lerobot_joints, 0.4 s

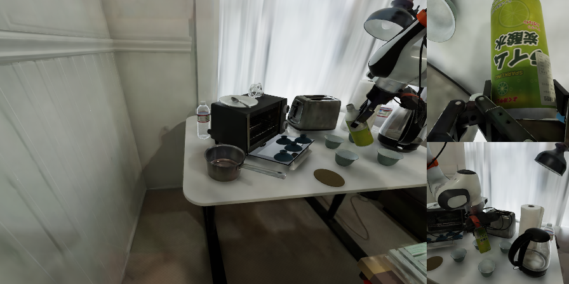R joints 39 4 -40 -148 35 169 -77, 514 -42 148, 32 6 -94, -66 73 -18, 64. Camera -75 690 433, 86 -16 -48, -17 -98 1
{"j1.pos": 38.6, "j2.pos": 3.9, "j3.pos": -40.1, "j4.pos": -147.6, "j5.pos": 34.9, "j6.pos": 169.2, "j7.pos": -76.8, "grip.pos": 77}

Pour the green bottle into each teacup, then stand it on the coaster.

{"j1.pos": 39.7, "j2.pos": 17.0, "j3.pos": -41.0, "j4.pos": -141.0, "j5.pos": 30.6, "j6.pos": 168.6, "j7.pos": -81.1, "grip.pos": 30}
